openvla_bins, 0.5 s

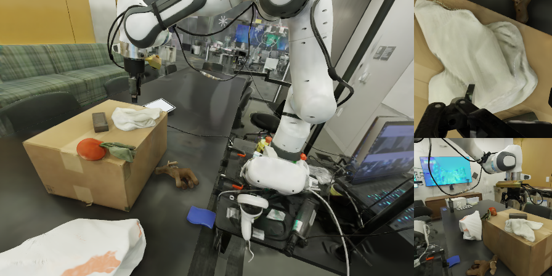R -308 -170 726, -16 83 53, 19 55 -81, 88. Camera 678, 16 -83 -53

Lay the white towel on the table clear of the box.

121 127 131 128 128 128 255
